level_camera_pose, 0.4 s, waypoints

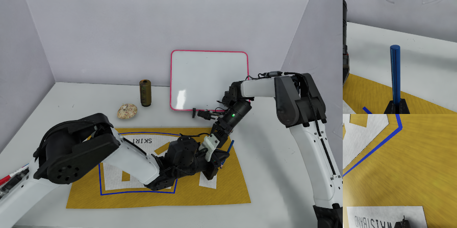R 173 605 560, -64 65 -42, 32 72 62, 0. L 191 546 447, 88 17 43, 44 0 -90, 6. Camera 620, 2 65 76, 100 -4 0
R543651390436565458532572562000 L548637362588517543544500410006

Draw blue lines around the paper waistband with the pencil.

R544653390439567458535570562000 L544640343590528532534499406000
